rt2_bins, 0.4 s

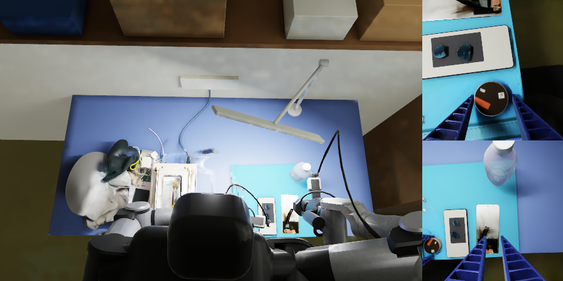R 205 -371 162, 34 0 -94, 0 -100 0, 24. L 135 -178 20, -5 -50 -87, -100 9 0, 60. Camera 50 -23 1340, 32 0 -95, 2 -100 0

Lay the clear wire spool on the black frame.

0 128 128 128 128 128 128 196 128 128 128 128 128 128 241
